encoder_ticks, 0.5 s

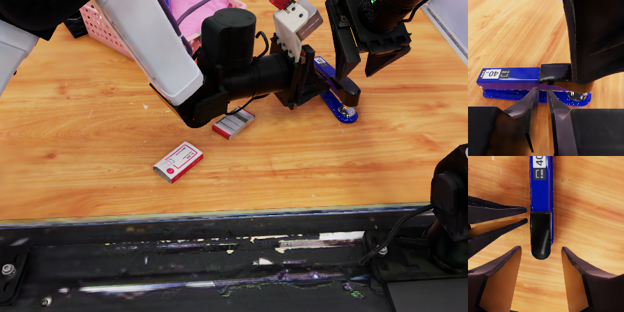R joints 11 74 46 -32 -3 -3, 280 -246 86, 49 14 -86, 25 -97 -1, 48. L joints -55 136 68 64 15 1, 302 -207 47, 34 -94 -8, -94 -34 0, 8. Camera -218 -27 437, 68 -4 -74, -6 -100 0
2170,2889,2577,1689,2019,2014,48,1420,3596,2824,2773,2214,2065,8

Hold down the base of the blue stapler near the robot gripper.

2168,2889,2578,1670,2018,2005,47,1419,3607,2824,2759,2213,2060,8
